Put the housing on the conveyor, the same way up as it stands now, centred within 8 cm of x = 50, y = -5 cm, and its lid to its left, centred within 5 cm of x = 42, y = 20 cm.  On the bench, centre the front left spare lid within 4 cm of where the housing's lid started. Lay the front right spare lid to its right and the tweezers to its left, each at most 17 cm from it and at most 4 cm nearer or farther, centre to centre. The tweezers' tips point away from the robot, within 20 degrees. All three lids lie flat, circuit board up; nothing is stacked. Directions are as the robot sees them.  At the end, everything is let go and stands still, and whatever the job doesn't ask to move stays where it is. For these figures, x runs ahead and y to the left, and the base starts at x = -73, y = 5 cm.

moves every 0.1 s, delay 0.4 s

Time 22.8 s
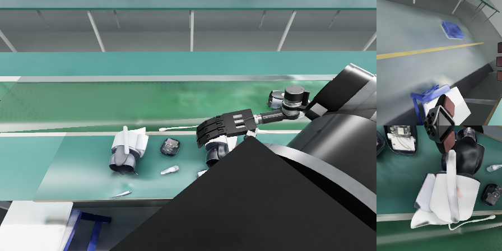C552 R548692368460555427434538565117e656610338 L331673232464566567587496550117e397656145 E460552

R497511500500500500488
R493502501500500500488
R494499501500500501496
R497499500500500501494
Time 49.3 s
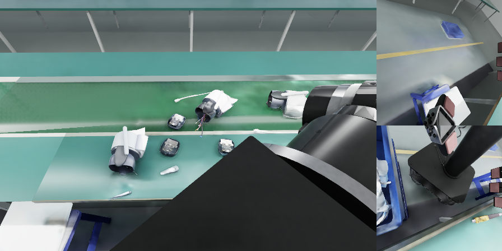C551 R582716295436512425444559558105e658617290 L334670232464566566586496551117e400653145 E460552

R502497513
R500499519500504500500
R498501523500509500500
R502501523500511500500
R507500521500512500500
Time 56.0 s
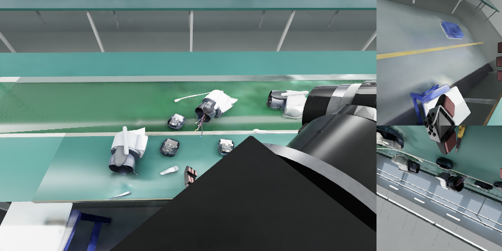C551 R537711332509576564441452565115e599625242 L334670232464566566586496551117e400653145 E460552

hold
hold
hold
R501493500
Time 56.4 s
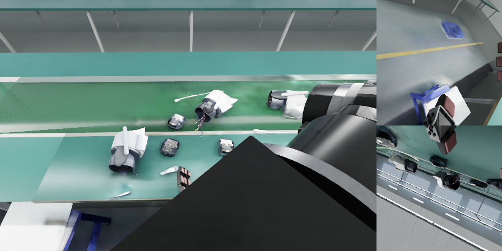C551 R529711332508576564441452565115e595627242 L334670232464566566586496551117e400653145 E460552

R501486500
R513486500500500500491
R525490500500501500491
R530494499500501499490
R531497500500501500489e526494501
R531498500500501500496e527495504
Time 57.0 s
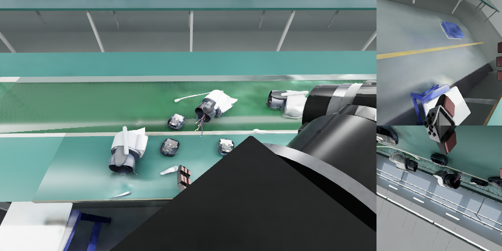C551 R529708332508576564442452565115e596625241 L334670232464566566586496551117e400653145 E460552

R531499500500500500494
R531499500
R532500500500501499500
R538501500500501499506
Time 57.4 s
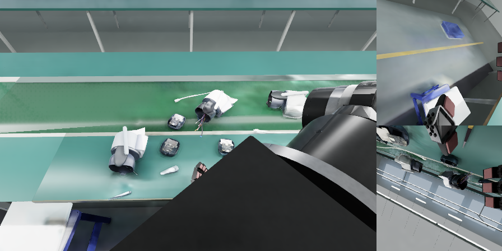C551 R542705332509576564443452566092e606621239 L334670232464566566586496551117e400653145 E460552

R543502500500501500506
R546504500500501500518
R546506500500501500516
R534505500500501499511
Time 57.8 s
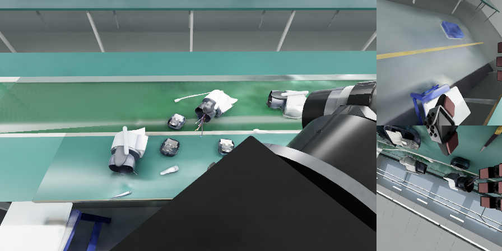C551 R556705332510576564443452567092e614618240 L334670232464566566586496551117e400653145 E460552

R521503501500501499506
R510507500
R503512500
R500510501
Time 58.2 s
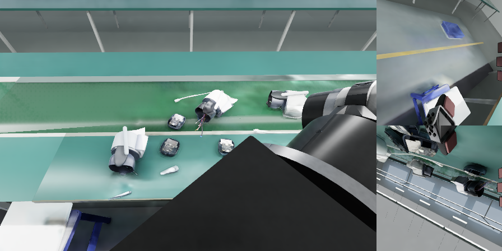C551 R574706332511576564444451568114e622615242 L334670232464566566586496551117e400653145 E460552

R500507501
R494505500
R487503501
R480501502500498500500
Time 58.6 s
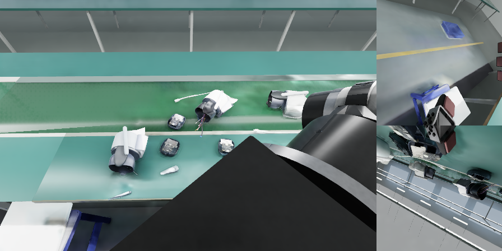C551 R578710331512576564445452568117e622617243 L334670232464566566586496551117e400653145 E460552

R476500504500497500500
R474500504500496501500
R472500504500496501500
R472500504
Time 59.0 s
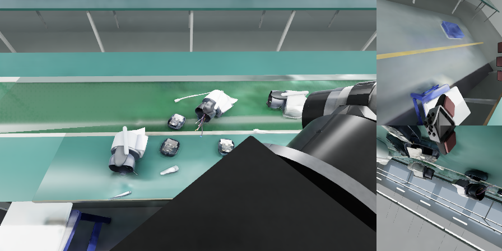C551 R574712332511576564444452568117e620619244 L334670232464566566586496551117e400653145 E460552

R471500502500498500500
R470500501
R470499501500498500500
R470499500
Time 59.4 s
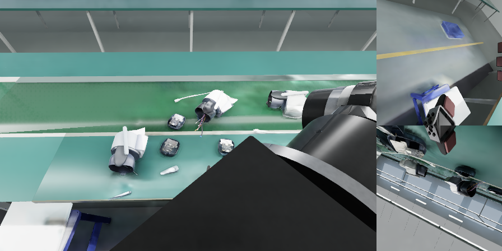C551 R563712334508576564441452565117e618622245 L334670232464566566586496551117e400653145 E460552

R471500500500498500500
R471500499
R470499499e481506499
R470499499
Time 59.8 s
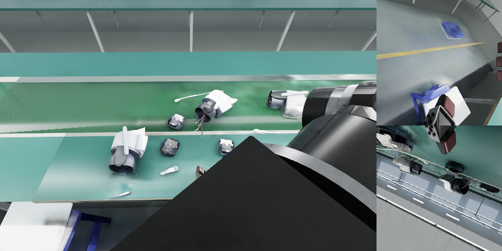C551 R551712334506576564439452563117e613624245 L334670232464566566586496551117e400653145 E460552

R471499498
R475500498
R480500498
R490500499
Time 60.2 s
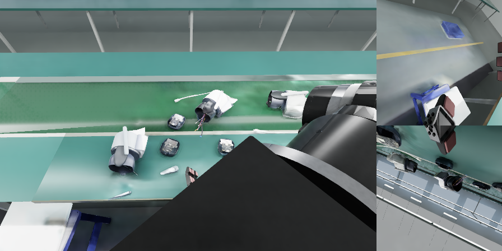C551 R538712334506576564438452562117e607627245 L334670232464566566586496551117e400653145 E460552

R497500500
hold
hold
hold
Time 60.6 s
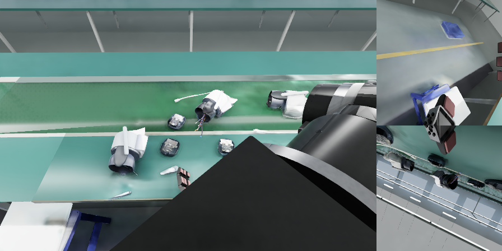C551 R529712333506576564438452562117e601629245 L334670232464566566586496551117e400653145 E460552

hold
R505493500
R509487500
R521477500499502503500
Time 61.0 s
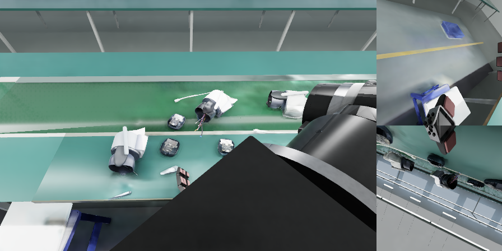C551 R529712333505576564438452562117e601628245 L334670232464566566586496551117e401653145 E460552

R532469500498504507500
R544480498494509518495
R552494497489515527495
R555500497488517529496
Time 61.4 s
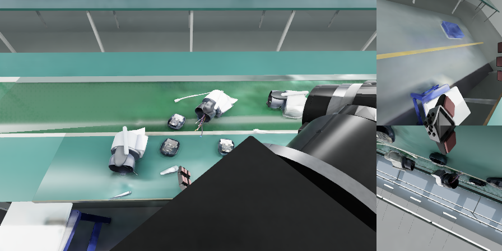C551 R530709333505577564438452562117e603627244 L334670232464566566586496551117e400653145 E460552

R554500496489516530495
R555501496488516530500
R557500497488517529500
R560500497488517529493
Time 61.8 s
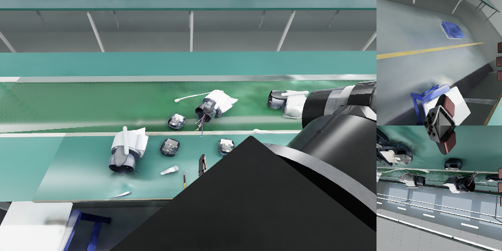C551 R551700332489583555469445577110e613618239 L334670232464566566586496551117e400653145 E460552

R563500496488516529493
R566499496489516528500
R568499496490515527500
R568500496491514524500
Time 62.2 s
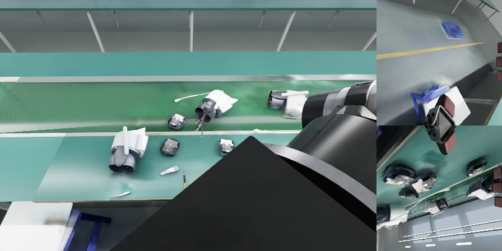C551 R574701331462581545515457589104e620613239 L334670232464566566586496551117e400653145 E460552

R568500496491513522500
R560499497492511520500
R553499497493510517500
R537500498495507511500
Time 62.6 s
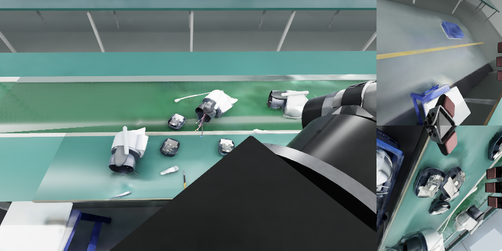C552 R603702326440566545549486586100e629608237 L334672231464566566586496550117e400654144 E460552

R524500499497504507500
R511500500498502504500
R503500500
hold
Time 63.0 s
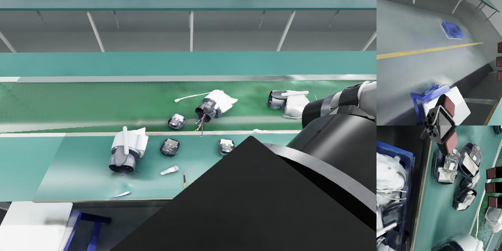C551 R624700327430552549562511578100e637602242 L334670232464566566586496551117e400653145 E460552

hold
hold
R501506500
R501513500
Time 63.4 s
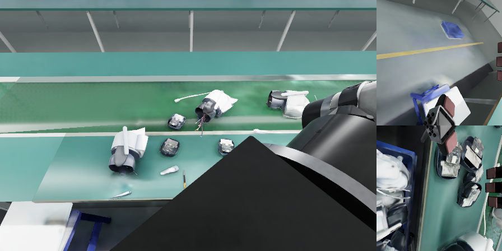C551 R630700327428549550564517575100e639601244 L334670232464566566586496551117e400653145 E460552

R501524501
R501533502
R501535502
R501534502
R501525502
R500517502
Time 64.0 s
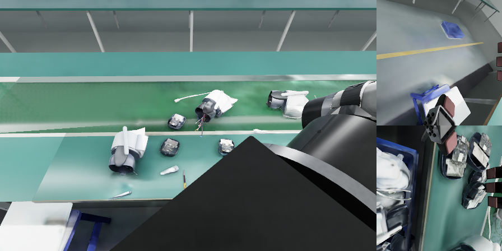C551 R631708327428549549564517575100e637607247 L334670232464566566586496551117e400653145 E460552

R500508503500500500488
R499502505500500500488
R500500503500500500492
R500500502500500500491
